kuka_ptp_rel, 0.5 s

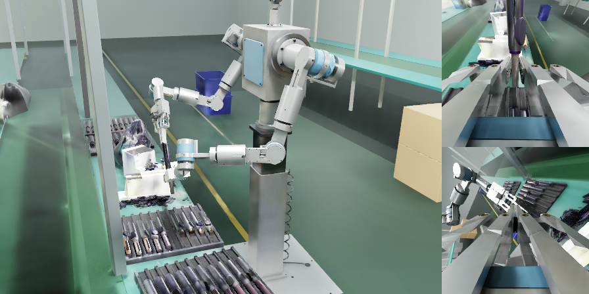R joints 125 -92 -77 -72 50 103 -26, 466 -55 296, 10 84 -54, 55 -50 -67, 0. L joints -109 -86 116 -71 -71 70 81, 460 47 159, -1 -86 -51, -100 1 2, 15. Torso joints 166. Base. Camera 777 1717 920, -29 -89 -34, -95 31 0

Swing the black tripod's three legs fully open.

R: PTP_REL {A1 -4.95, A2 3.94, A3 1.86, A4 5.43, A5 2.04, A6 -2.86, A7 -9.95}
L: PTP_REL {A1 0.10, A2 0.04, A3 0.07, A4 0.12, A5 0.16, A6 -0.05, A7 -0.17}
L: GRIP(0.0)
